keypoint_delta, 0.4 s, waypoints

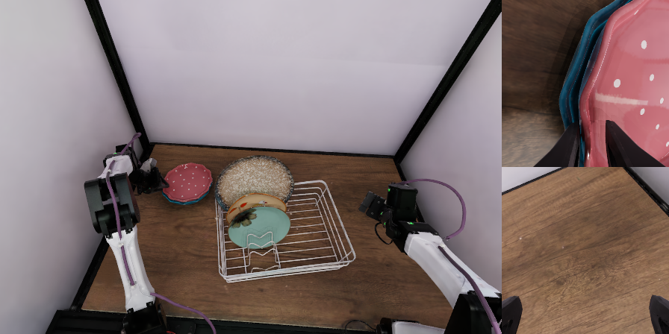R 437 706 475, 27 63 73, 88 14 -45, 88. L -319 821 632, 47 82 32, 82 -55 19, 17. Camera 859, 2 74 67, 100 -2 0

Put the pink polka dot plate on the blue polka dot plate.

R500500500500500500500500500 L498497499502498506495503503
